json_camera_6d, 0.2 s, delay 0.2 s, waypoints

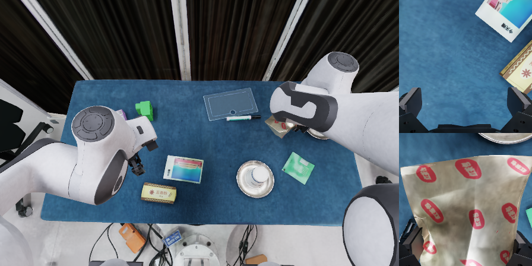R 322 -48 820, -1 35 94, 51 81 -29, 75. L -204 66 704, -7 25 97, 48 86 -19, 85. Camera 861, 0 -37 -93
{"right": {"position": [0.322, -0.048, 0.820], "rotation": [0.858, -0.479, 0.188, 0.514, 0.806, -0.294], "gripper": 0.075}, "left": {"position": [-0.204, 0.066, 0.704], "rotation": [0.874, -0.452, 0.181, 0.482, 0.855, -0.190], "gripper": 0.085}}

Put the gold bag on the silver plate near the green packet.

{"right": {"position": [0.370, -0.062, 0.826], "rotation": [0.857, -0.477, 0.193, 0.515, 0.801, -0.305], "gripper": 0.075}, "left": {"position": [-0.204, 0.066, 0.703], "rotation": [0.874, -0.448, 0.186, 0.480, 0.856, -0.194], "gripper": 0.085}}
